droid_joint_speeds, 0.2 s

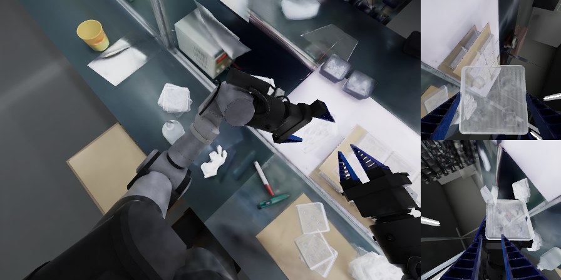R joints -26 -12 8 -117 -54 62 -6, 454 45 306, 58 76 -30, -46 0 -89, 32. L joints -19 22 12 -109 67 71 23, 477 125 250, 62 -66 -42, 49 -8 87, 101. Camera 139 201 751, 18 21 -96, 74 -67 0

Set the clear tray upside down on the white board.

[-0.04, -0.12, 0.14, 0.07, -0.09, -0.23, 0.17, 0.69, 0.00, 0.00, 0.00, 0.00, 0.00, 0.00, 0.00, 0.13]
